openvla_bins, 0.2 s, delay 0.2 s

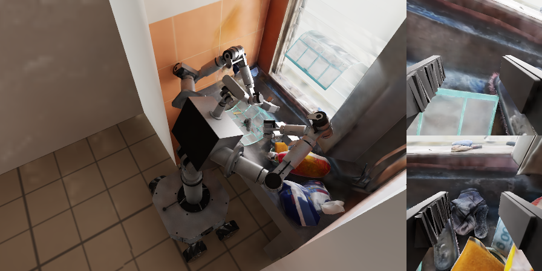R 550 -19 1516, 73 -7 68, 52 71 -47, 58. L 462 -192 1675, 68 2 73, 63 49 -60, 65. Camera 1440, 0 -55 -84

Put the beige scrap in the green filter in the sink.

128 128 128 128 128 128 204 168 131 113 142 165 153 213
